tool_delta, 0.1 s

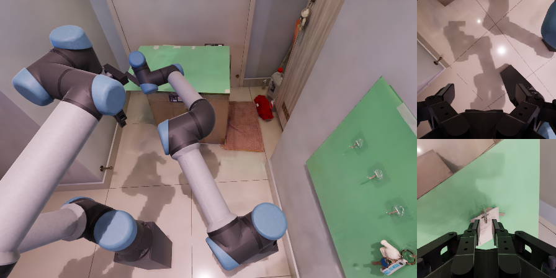R -390 810 1009, -20 81 55, -79 -46 40, 19. L -328 549 471, -2 100 1, 79 2 -61, 85. Camera 847, 0 82 57, 100 1 0

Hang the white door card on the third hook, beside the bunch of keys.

R499500502500500500501 L500500500
